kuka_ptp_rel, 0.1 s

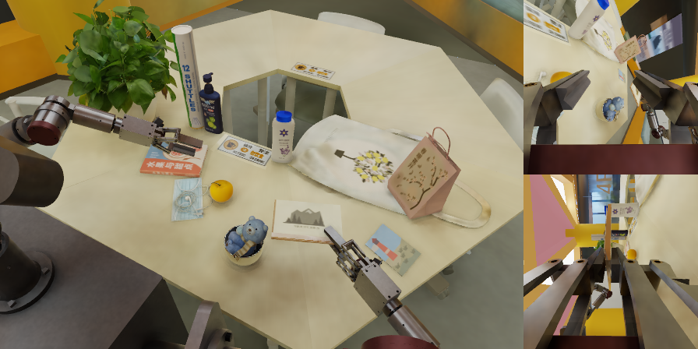R joints 86 -74 -66 -82 112 67 -3, 411 -245 173, 53 85 0, -2 1 -100, 7. L joints 55 53 -59 -116 -53 52 -67, 464 170 239, 46 -78 -43, -22 -56 80, 64. Camera -93 -320 897, 61 32 -73, 46 -89 0

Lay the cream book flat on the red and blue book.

R: PTP_REL {A1 4.34, A2 -0.09, A3 -2.50, A4 0.23, A5 -2.54, A6 -1.29, A7 2.77}
R: GRIP(0.0)
L: PTP_REL {A1 3.10, A2 2.00, A3 -1.08, A4 1.95, A5 -3.34, A6 -4.84, A7 3.02}
L: GRIP(55.7)
